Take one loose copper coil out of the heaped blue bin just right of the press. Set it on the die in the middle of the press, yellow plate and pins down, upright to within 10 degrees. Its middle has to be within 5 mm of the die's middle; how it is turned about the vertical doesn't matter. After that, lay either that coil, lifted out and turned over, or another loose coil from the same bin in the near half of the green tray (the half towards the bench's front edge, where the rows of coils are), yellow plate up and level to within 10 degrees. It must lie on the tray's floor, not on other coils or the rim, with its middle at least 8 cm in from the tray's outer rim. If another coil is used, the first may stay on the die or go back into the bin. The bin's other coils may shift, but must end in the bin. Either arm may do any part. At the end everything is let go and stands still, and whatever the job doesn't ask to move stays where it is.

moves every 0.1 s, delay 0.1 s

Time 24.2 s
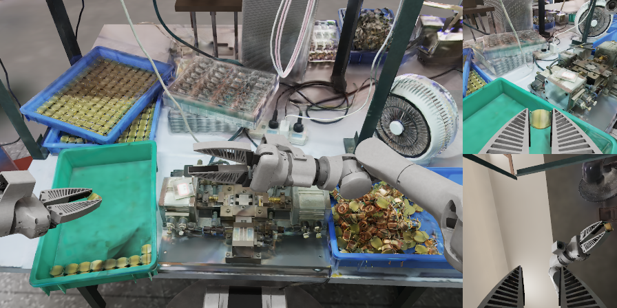C548 R476641376404475491476596489051e589639319 L414686381554562556570503429031e373628249

R500498501 L481558513481499517490
L490557510485499514490
L496553510488499511490
L499542511494500506490e504514530
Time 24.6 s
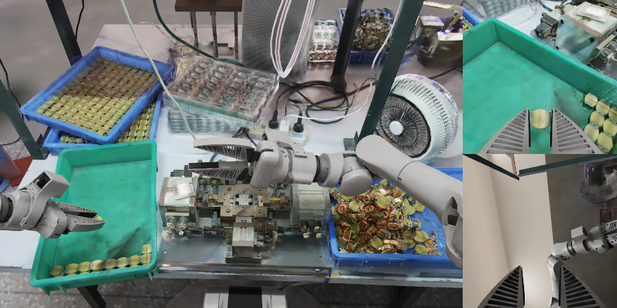C548 R476641376404475491476596489051e589637320 L411715381539584538570499429031e371619267

Re504492503 L496527516e505529512
Re504491503 L505519511
R500496501 L504513505
L501509504
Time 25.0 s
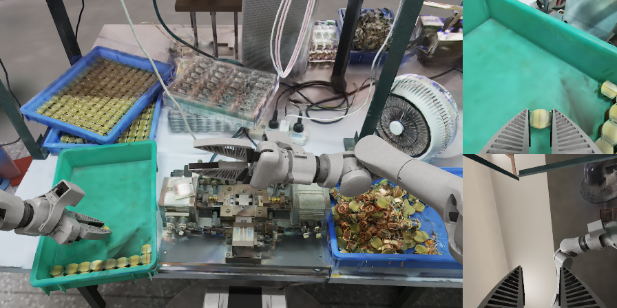C548 R476640376404474491475596489051e590636320 L410723385537585538571501429031e372624274

R500502499 L501509502
L501504502e502509498
L501502501e501507498
L502502500
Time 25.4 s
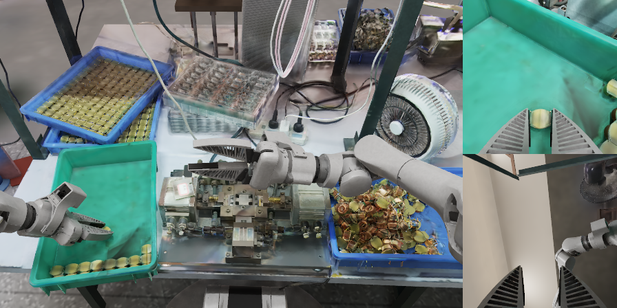C548 R476640376404475491476596489051e590636320 L409725386537585538571501429031e373626274

L501501499
hold
L501502499
hold
L501501500500500500522
L501501500500500500522
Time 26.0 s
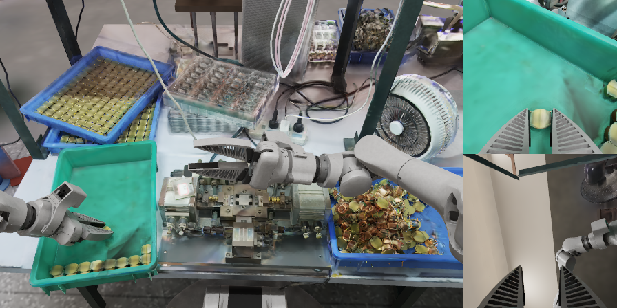C548 R476640376404475491476596489051e590635320 L410725386537585538571501429031e373626274

L501501499500500500521
L500500500500500500505
hold
hold
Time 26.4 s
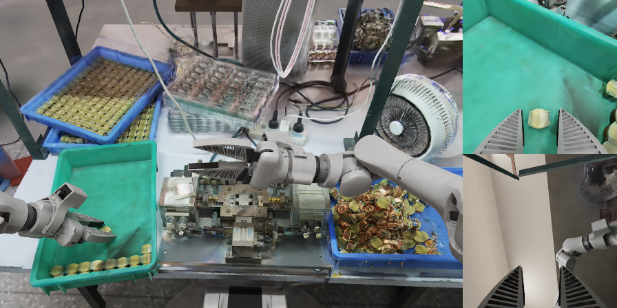C548 R476640376404475491476596489051e590635320 L410725386537585538571501429050e373626273

hold
L498493498
L496487496
L494475491
L493467486
L492462482e497490481
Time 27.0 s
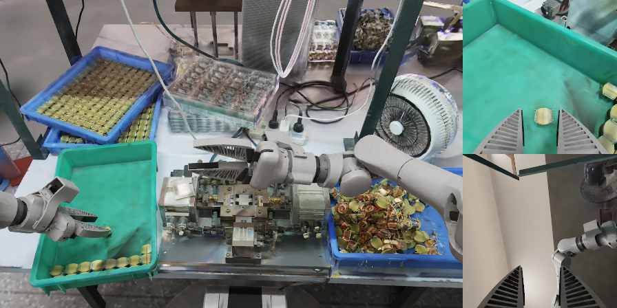C548 R476640376404475491476596489051e590635320 L406714385537584540571503430050e372622270

L492461479e498492481
L493471484
L495483488
L498493493
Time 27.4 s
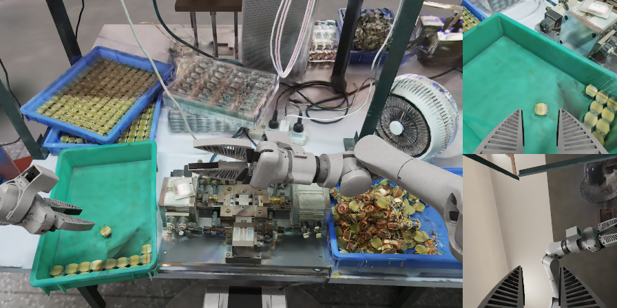C548 R476640376404475491476596489051e590635320 L403701380537584539571501429050e370619265

L499499497
hold
hold
hold
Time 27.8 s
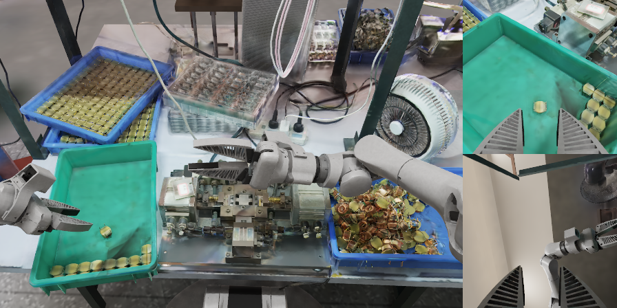C548 R476640376404475491476596489052e590635320 L403701379537584538571501429050e370618264

hold
hold
hold
hold
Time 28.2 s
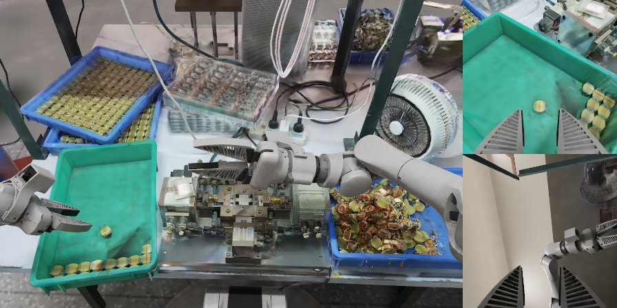C548 R476640376404475491476596489052e590635320 L403701379537585538571501429050e370618264

hold
hold
hold
hold
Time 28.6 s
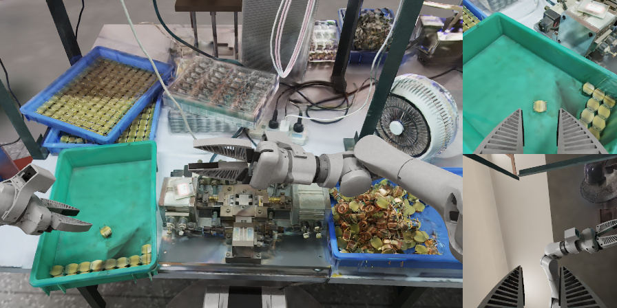C548 R476640376404475491476596489052e590635320 L403701379537585538571501429050e370618264

hold
hold
hold
hold
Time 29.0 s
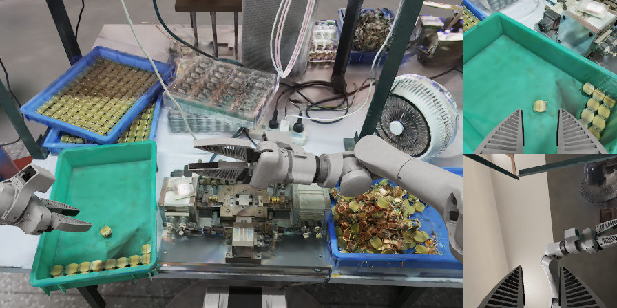C548 R476640376404475491476596489052e590635320 L403701379537585538571501429050e370618264

done
